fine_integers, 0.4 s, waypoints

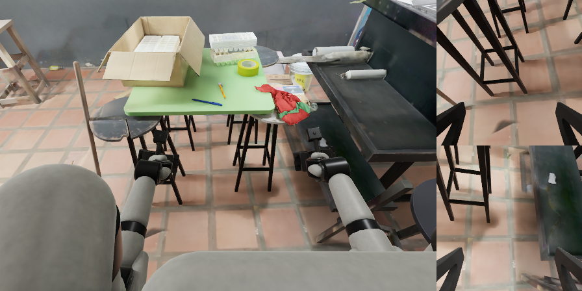R 593 -276 -58, 75 -14 -65, 1 -98 21, 89. L 589 281 -64, 75 12 -65, -2 -98 -20, 89. Base. Camera 65 59 554, 69 1 -72, 0 -100 -1
59337,-27564,-5806,26855,1381,12115,8885,58941,28084,-6434,-27027,1479,-12156,8923,0,0,0

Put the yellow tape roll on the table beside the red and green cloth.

59336,-27564,-5083,26857,1380,12109,8885,58940,28039,-5715,-27027,1479,-12155,8923,0,0,0
